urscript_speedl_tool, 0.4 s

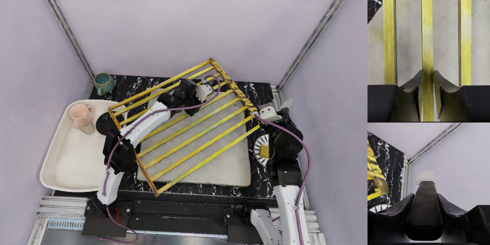R 372 626 387, 23 11 97, 68 -73 -8, 33. L 79 800 530, 59 67 45, 55 7 -83, 17. Camera 985, 2 87 49, 100 -2 0

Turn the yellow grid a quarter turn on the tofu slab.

speedl(in_tool([0.001, 0.001, 0.000, 0.00, 0.00, 0.00]), a=5) # right
rq_move(255) # right
speedl(in_tool([0.011, 0.057, 0.017, -0.35, 0.03, 0.38]), a=5) # left
rq_move(255) # left
